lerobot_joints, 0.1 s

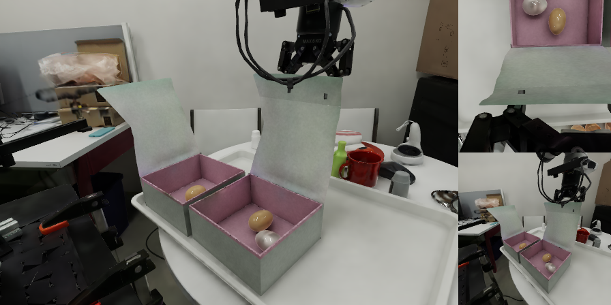R joints -2 23 -8 -107 2 121 -10, 589 -97 287, -14 3 -99, 1 100 3, 82. Camera 142 -382 390, 59 71 -39, 75 -66 -6
{"j1.pos": -2.0, "j2.pos": 22.5, "j3.pos": -8.0, "j4.pos": -106.8, "j5.pos": 2.4, "j6.pos": 121.5, "j7.pos": -10.4, "grip.pos": 99}

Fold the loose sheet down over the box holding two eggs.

{"j1.pos": -1.3, "j2.pos": 12.5, "j3.pos": -8.8, "j4.pos": -121.3, "j5.pos": -0.4, "j6.pos": 128.5, "j7.pos": -10.4, "grip.pos": 99}
